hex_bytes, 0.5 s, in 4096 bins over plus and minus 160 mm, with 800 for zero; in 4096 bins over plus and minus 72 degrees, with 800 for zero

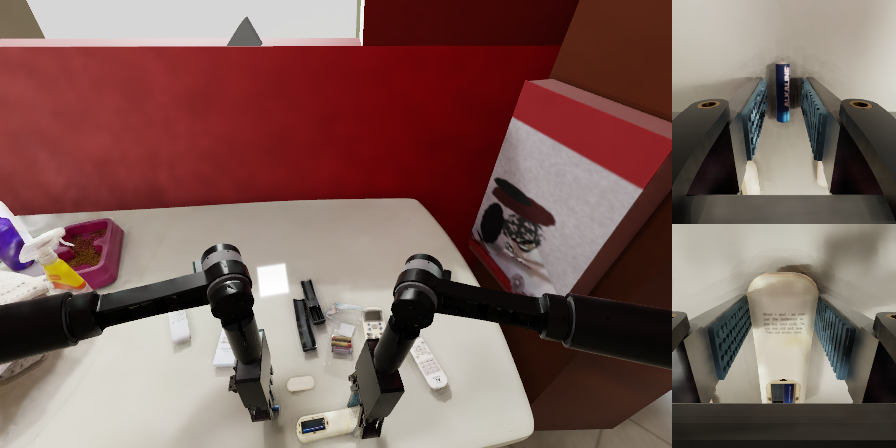R 40 710 250, -19 98 -4, 17 -1 -98, 43. L -144 709 271, 0 100 0, -11 0 99, 25. Base. Camera 730, 0 64 77, 100 0 0

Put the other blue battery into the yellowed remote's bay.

800800800800800800FFF801804822800800800FFF800800800
